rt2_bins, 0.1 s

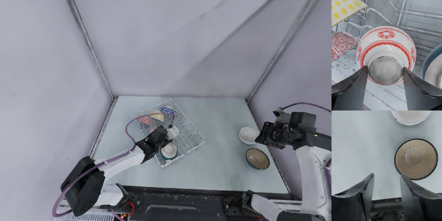R 248 -372 236, 60 -2 -80, -20 -97 -12, 36. L 322 134 114, 78 -20 -60, -56 -64 -52, 51. Camera -83 70 830, 65 3 -76, 4 -100 -1

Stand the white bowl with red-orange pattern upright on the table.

0 133 145 129 131 115 138 137 126 129 131 130 131 128 224
